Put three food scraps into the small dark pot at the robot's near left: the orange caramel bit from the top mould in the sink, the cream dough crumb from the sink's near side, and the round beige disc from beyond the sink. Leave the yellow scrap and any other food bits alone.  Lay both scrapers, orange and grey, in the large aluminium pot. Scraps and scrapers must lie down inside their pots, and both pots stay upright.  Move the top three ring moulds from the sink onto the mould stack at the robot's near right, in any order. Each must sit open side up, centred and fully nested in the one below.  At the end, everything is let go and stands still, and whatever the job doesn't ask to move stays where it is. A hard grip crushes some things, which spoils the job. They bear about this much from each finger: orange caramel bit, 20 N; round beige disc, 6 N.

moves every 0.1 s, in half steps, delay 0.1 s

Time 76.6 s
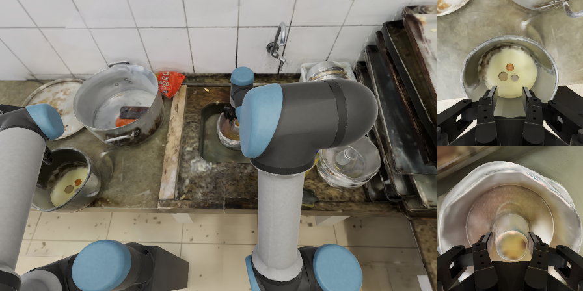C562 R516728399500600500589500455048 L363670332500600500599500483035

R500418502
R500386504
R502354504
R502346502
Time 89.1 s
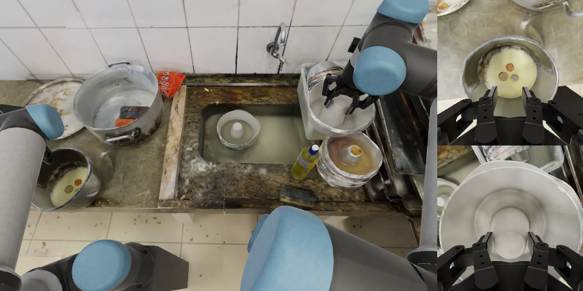C562 R587645355500600501589501455048 L363670332500600500599500483035

R622534426
R590590444
R565620462
R527644484
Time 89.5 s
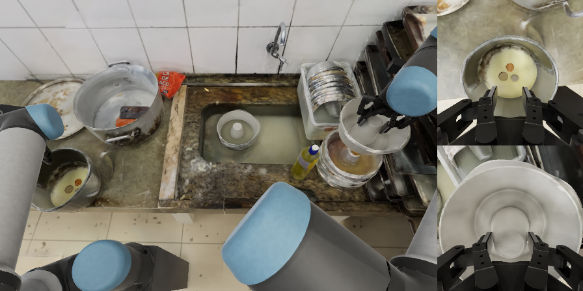C562 R604654345500600501589501455048 L363670332500600500599500483035

R512642495
R500612500
R500582502
R500552500
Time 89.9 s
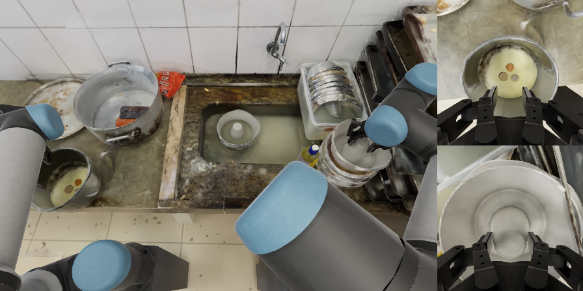C562 R606678344500600501589501455048 L363670332500600500599500483035

R500548502
R500534500
R500526502
R500514502
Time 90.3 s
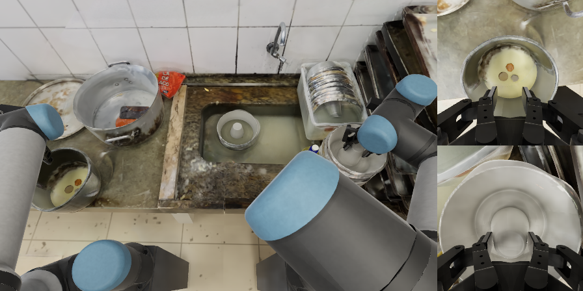C562 R606684344500600501589501455048 L363670332500600500599500483035

R500508502
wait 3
R500504500
R500506500
R500506500
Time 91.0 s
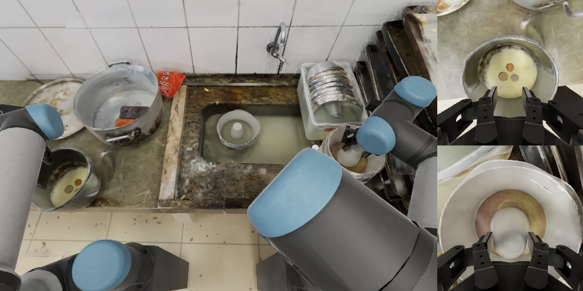C562 R606686344500600501589501455048 L363670332500600500599500483035

R500506500
R500506500
R500506500
R500506500
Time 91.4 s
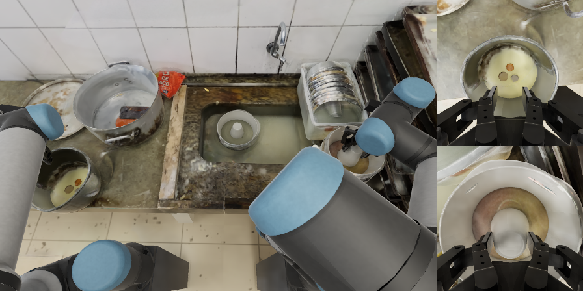C562 R606686344500600501589501455048 L363670332500600500599500483035

R500506500
R500506500
R500500500
hold
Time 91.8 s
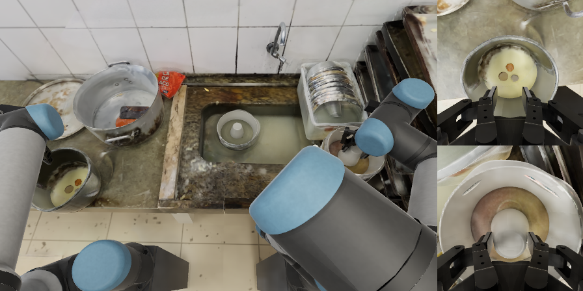C562 R606687344500600501589500455048 L363670332500600500599500483035

hold
hold
hold
R500498500500500500517
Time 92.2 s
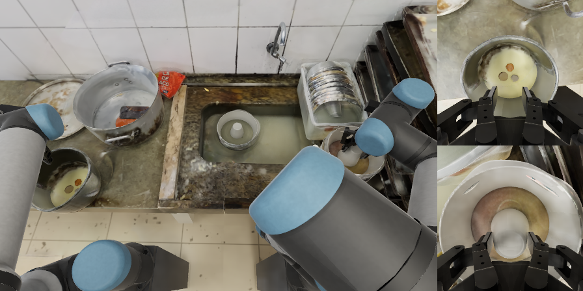C562 R606687344500600501589501455048 L363670332500600500599500483035

R500498500500500500517
R500480500500500500517
R500464502500500500507
R502430502
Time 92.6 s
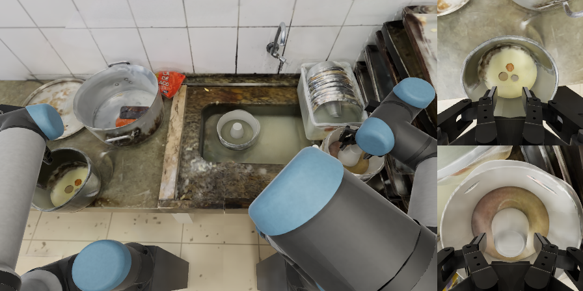C562 R606684344499600500589501455065 L363670332500600500599500483035

R502410502
R502392500
R500392500
R500412500
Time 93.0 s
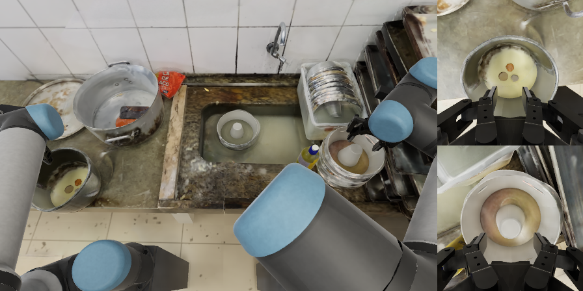C562 R606667344499600500589501455065 L363670332500600500599500483035

R502432500
R502466500
R502482500
hold
